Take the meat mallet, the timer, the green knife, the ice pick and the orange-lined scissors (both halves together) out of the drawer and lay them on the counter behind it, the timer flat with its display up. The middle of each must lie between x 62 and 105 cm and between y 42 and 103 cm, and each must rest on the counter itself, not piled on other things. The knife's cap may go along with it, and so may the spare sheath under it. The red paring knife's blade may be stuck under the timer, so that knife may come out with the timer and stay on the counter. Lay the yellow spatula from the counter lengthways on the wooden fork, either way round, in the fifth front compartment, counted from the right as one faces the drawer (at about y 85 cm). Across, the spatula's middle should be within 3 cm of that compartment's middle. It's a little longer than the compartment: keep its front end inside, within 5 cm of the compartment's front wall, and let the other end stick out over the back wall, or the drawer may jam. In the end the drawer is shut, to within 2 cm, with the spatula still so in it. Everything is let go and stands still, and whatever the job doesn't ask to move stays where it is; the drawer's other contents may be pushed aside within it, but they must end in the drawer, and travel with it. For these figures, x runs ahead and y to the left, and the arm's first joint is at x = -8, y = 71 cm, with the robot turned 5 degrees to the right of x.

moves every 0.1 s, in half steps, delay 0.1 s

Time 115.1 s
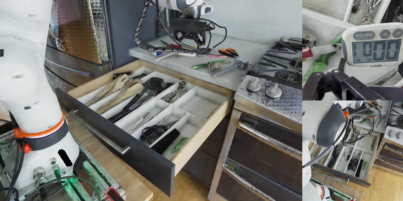C535 R546585475507598519407499538085e466478381

R535478582496442498490
R535490577498442499490
R536500571498442499490
R537528545496454498490
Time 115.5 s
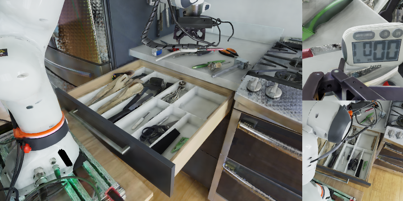C535 R546585487502598520401499514084e471485387

R536544523497466497490
R533548504497476497490
R530536496499482497490
R530520496500488496490
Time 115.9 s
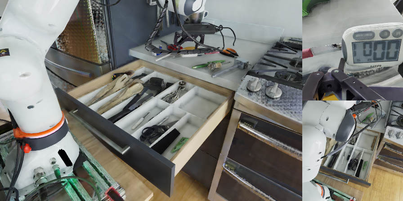C535 R547596493496598519400497494084e477495392

R532508497501492494490
R530500496501494494490
R530490496501496492490
R528488495501496492490
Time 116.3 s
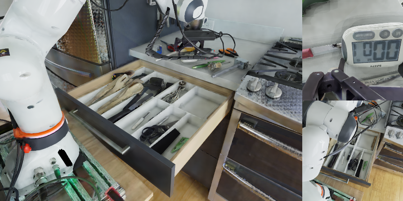C535 R547602493495598518400497492084e479498393

R527492493501496494490
R526496492501496494490
R525502489500496496490
R525506489
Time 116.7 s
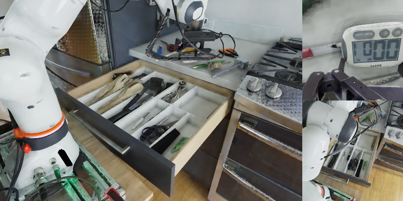C535 R548602494496598519400498492084e479499393

R523506488
R523506488
R524504487
R524504487
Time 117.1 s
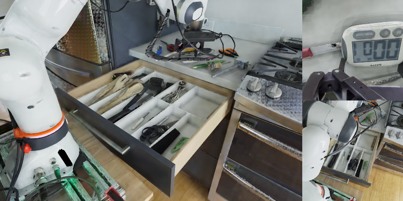C535 R548603494496598519400498492083e480499393

R524504487
R522504486
R522504486
R520504485
